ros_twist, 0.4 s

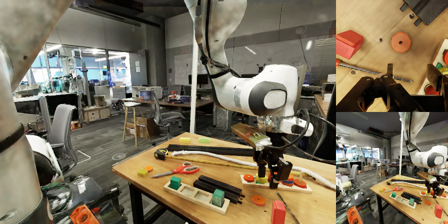R 592 -135 68, -2 1 -100, 57 82 0, 48. Camera 65 -299 395, 62 76 -21, 77 -64 -3

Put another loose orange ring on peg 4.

twist: {linear: {x: -0.017, y: 0.004, z: -0.022}, angular: {x: 0.00, y: 0.00, z: 0.00}}
gripper: {position: 0.048}
